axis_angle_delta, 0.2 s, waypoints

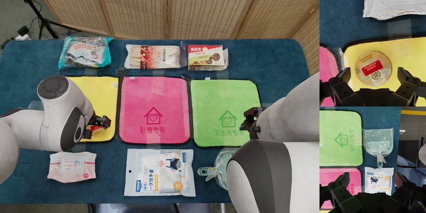R 327 -248 307, -1 -1 -100, -100 -1 1, 85. L 450 210 52, -1 1 -100, 9 100 0, 85. Camera 241 -33 819, 35 -1 -94, 0 -100 1

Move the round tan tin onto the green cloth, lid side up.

left position: 0.4 -0.1 -1.9; rotation: -0.18 -0.95 0.24 0.2
